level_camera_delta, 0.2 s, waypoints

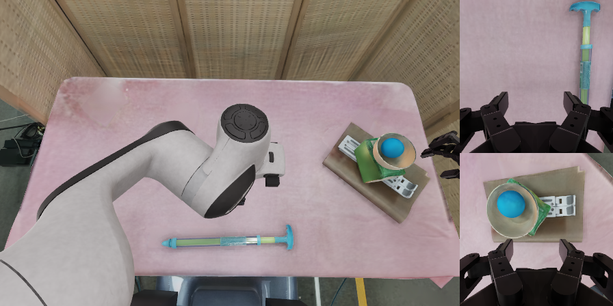R 519 615 204, -13 98 14, 67 19 -71, 60. L 22 655 169, 0 100 -1, -2 -1 -100, 71. Camera 856, 0 94 35, 100 0 0

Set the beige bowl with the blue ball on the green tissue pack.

done
